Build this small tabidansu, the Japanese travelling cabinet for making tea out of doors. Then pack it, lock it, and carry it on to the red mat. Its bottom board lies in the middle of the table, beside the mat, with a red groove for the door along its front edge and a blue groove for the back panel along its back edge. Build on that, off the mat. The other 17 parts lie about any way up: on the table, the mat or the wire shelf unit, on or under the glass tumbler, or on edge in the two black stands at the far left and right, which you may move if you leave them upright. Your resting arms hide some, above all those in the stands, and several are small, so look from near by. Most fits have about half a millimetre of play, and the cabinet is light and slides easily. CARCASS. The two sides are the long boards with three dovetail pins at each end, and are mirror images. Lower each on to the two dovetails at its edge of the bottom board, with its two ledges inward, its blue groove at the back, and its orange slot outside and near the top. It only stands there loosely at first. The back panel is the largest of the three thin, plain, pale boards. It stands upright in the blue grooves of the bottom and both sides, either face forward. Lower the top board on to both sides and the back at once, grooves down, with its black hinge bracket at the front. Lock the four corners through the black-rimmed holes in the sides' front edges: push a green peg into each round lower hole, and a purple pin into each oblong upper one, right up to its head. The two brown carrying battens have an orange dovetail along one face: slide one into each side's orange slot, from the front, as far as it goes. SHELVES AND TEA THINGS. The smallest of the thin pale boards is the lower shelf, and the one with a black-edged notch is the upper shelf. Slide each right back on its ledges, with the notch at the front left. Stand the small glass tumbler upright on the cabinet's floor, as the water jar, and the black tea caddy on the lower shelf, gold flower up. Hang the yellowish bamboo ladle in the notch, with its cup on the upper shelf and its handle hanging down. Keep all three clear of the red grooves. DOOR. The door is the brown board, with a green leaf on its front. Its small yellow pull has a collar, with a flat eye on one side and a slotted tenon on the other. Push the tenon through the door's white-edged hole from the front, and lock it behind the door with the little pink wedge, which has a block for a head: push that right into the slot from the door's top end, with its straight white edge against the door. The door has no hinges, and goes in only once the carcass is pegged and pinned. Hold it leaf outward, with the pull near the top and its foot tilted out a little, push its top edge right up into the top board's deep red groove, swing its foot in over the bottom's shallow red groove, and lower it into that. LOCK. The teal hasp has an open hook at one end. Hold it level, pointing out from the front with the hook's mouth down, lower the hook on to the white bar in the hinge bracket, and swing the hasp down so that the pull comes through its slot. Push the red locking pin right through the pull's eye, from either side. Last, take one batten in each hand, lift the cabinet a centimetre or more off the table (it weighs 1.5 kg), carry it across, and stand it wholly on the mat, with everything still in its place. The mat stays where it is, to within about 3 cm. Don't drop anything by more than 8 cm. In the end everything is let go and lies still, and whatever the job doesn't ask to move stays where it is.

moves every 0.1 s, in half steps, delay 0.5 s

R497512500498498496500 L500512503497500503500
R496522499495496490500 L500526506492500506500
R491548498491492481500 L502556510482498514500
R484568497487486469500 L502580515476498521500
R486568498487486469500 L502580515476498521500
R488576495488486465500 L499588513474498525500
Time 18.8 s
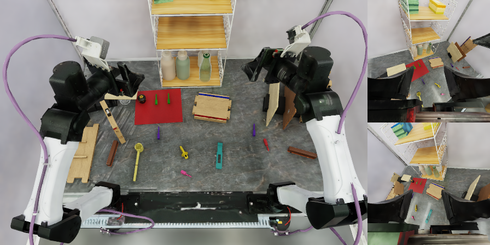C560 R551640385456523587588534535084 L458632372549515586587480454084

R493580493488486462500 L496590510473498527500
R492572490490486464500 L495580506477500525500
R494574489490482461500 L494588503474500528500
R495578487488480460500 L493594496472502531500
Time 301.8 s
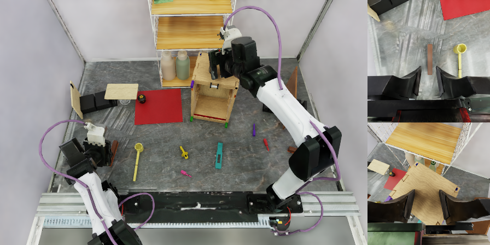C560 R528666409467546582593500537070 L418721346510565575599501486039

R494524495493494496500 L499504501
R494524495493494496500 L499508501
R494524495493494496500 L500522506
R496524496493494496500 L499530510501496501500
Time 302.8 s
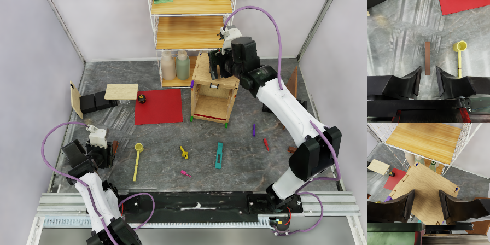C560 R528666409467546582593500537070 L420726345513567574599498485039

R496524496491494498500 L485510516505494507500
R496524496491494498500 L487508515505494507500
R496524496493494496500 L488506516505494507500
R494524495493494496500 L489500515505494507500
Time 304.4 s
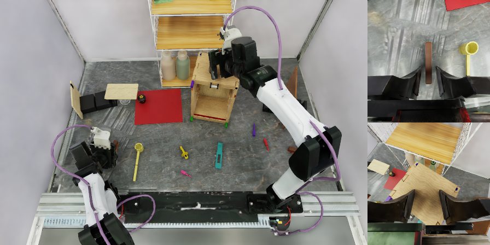C560 R528666409467546582593500537070 L419732349510565575599501487039

R496524496493494496500 L500500500500500500460
R496524496493494496500 L500500500500500500460
R496524496493494496500 L501500501500500500475
R496524496493494496500 L500500500500500500484
R496524496493494496500 L500500500500500500484
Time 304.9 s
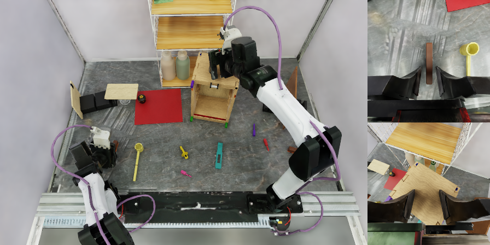C560 R528666409467546582593500537070 L419732349509565575599501487039

R496524496491494498500 L500500500500500500484
R496524496491494498500
R496524496493494496500
R494524495493494496500
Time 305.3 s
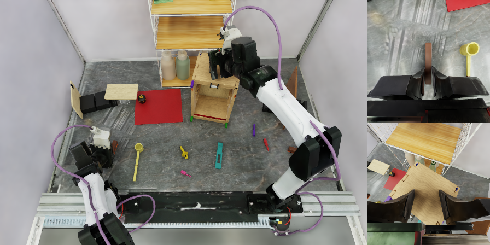C560 R528666409467546582593500537070 L418732349509565575599501487017

R494524495493494496500
R494524495493494496500
R496524496493494496500
R496524496493494496500
R496524496493494496500
R496524496493494496500
R496524496493494496500
R496524496493494496500
R496524496491494498500
R496524496491494498500
R496524496493494496500 L500494500
R494524495493494496500 L500488500
R494524495493494496500 L505472507500498497490
R496524496493494496500 L508454512503498494490
R496524496493494496500 L520436529506496484490
R496524496493494496500 L528424544510494477490
R494524495493494496500 L542430555511492467490
R496524496493494496500 L551436563512490460490
R496524496493494496500 L538446556512490465490
R496524496491494498500 L540440563517488464490
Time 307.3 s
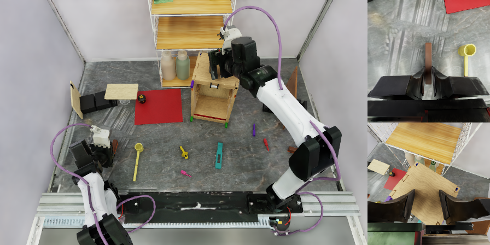C560 R528666409467546582593500537070 L419729350510564576599499488017

R496524496491494498500 L543432572519488461490
R496524496493494496500 L543434566521492465490
R494524495493494496500 L550430567521494462490
R494524495493494496500 L556424567521494459490
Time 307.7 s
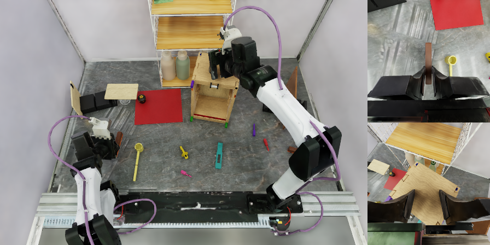C560 R528666409467546582593500537070 L427723356520561576598482489017

R496524496493494496500 L551426560521496465490
R496524496493494496500 L561424558519498461490
R496524496493494496500 L562420556519498455490
R496524496493494496500 L555426550518500462490
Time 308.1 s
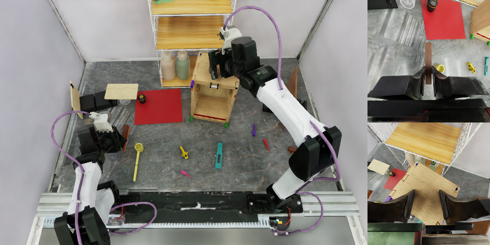C560 R528666409467546582593500537070 L434720362527557578593465494017

R496524496493494496500 L563420546516502458490
R496524496491494498500 L570414545516504455490
R496524496491494498500 L564420539514504461490
R496524496493494496500 L570418536512506457490
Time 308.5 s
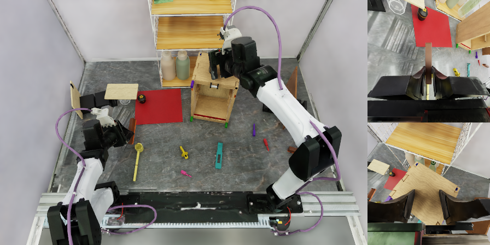C560 R528666409467546582593500537070 L443716367535549580585448494017

R494524495493494496500 L574414532512506454490
R494524495493494496500 L562422527512506460490
R494524495493494496500 L569418522509510457490
R496524496493494496500 L573412521509510454490
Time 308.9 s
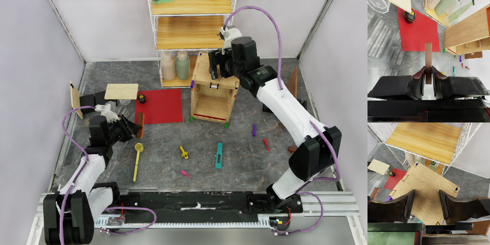C560 R528666409467546582593500537070 L452711371544542580574433494017

R496524496493494496500 L563422517511510461490
R496524496493494496500 L570418509508512459490
R496524496493494496500 L571412508505512453490
R496524496491494498500 L558422507505512462490
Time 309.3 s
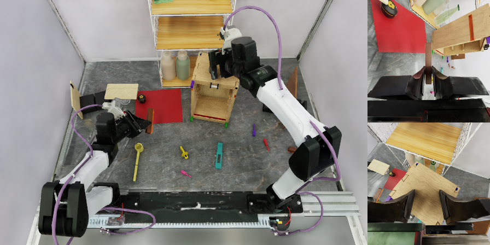C560 R528666409467546582593500537070 L461707374552534578561421494017

R496524496493494496500 L567420501504514457490
R496524496493494496500 L568412497503514455490
R494524495493494496500 L582408490500518449490
R496524496491494498500 L584408487498520449490
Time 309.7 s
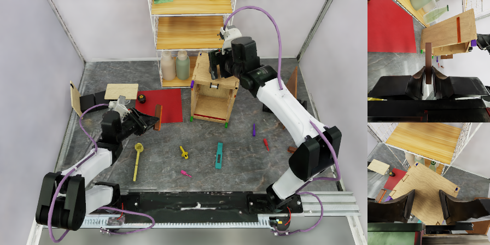C560 R528666409467546582593500537070 L470702374560527575545411495017

R496524496493494496500 L558416496502514459490
R496524496493494496500 L548418506504512463490
R494524495493494496500 L544424511505510467490
R496524496493494496500 L542430511507510471490
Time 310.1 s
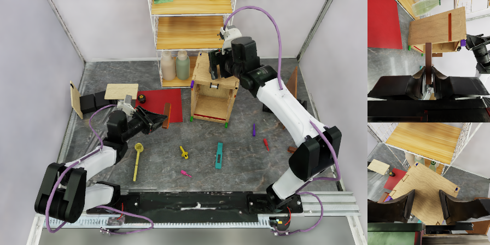C560 R528666409467546582593500537070 L481697372570519569528404499017

R496524496493494496500 L537438512509508478490
R496524496493494496500 L529440518512506481490
R496524496491494498500 L525444523513504485490
R496524496491494498500 L521450519514504488490
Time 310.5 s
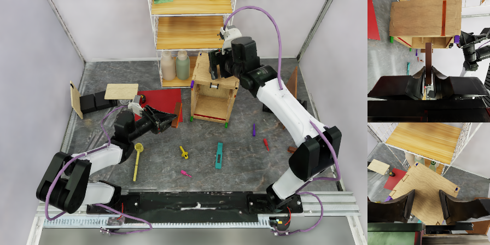C560 R528666409467546582593500537070 L489692371576512564512401504017

R496524496493494496500 L516454518514504491490
R494524495493494496500 L514456518512502492490
R494524495493494496500 L514458521514502494490
R496524496493494496500 L512462516514504494490
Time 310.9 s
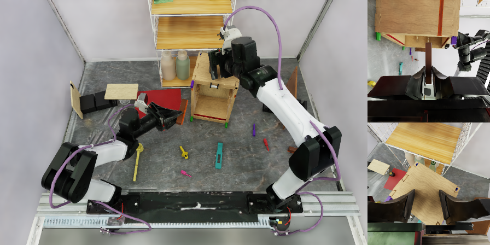C560 R528666409467546582593500537070 L493690373578508562505400507017

R496524496493494496500 L511464515514504494490
R496524496493494496500 L508464510513502495490
R496524496493494496500 L506460508514502494490
R496524496493494496500 L506458505514502494490
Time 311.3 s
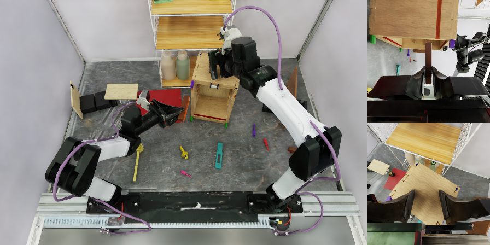C560 R528666409467546582593500537070 L494689376578506562503400507017

R496524496491494498500 L506460505514502494490
R496524496491494498500 L506460505514502494490
R494524495493494496500 L506460505514502494490
R494524495493494496500 L504466504513502495490
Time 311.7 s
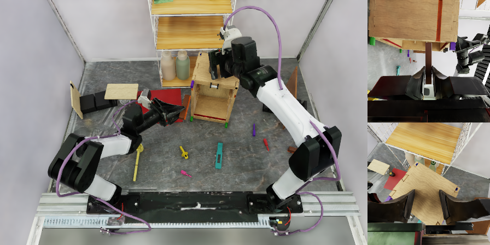C560 R528666409467546582593500537070 L495689377578507562503400507017

R494524495493494496500 L503478500508502497490
R496524496493494496500 L501490499
R496524496493494496500
R496524496493494496500
R496524496493494496500
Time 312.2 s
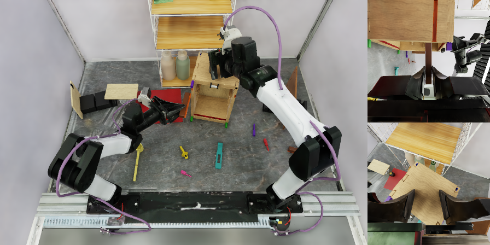C560 R528666409467546582593500537070 L495685378579502562501400503017

R496524496493494496500
R496524496493494496500
R496524496491494498500
R496524496491494498500
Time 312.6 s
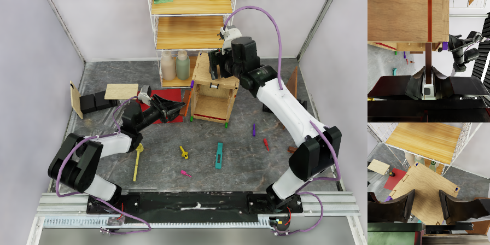C560 R528666409467546582593500537070 L496684378579501561500400501017

R496524496493494496500
R494524495493494496500
R494524495493494496500 L498500496
R496524496493494496500 L495498493501502501490
R496524496493494496500 L494496492
R496524496493494496500 L494496489
R496524496493494496500 L495500493
R496524496493494496500 L497508500
R496524496491494498500 L499514507496500504490
R496524496491494498500 L501514511496500504490
R496524496493494496500 L501514511496500504490
R494524495493494496500 L499518510495498506490
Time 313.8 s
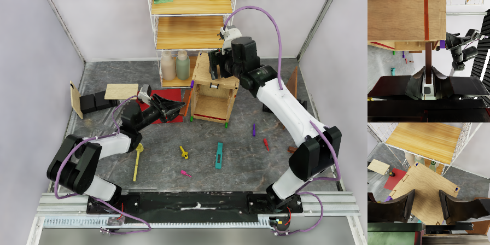C560 R528666409467546582593500537070 L496682377580498560499400499017

R494524495493494496500 L496526507495498506490
R494524495493494496500 L496526507495498506490
R496524496493494496500 L496524507495498506490
R496524496493494496500 L496524507495498506490
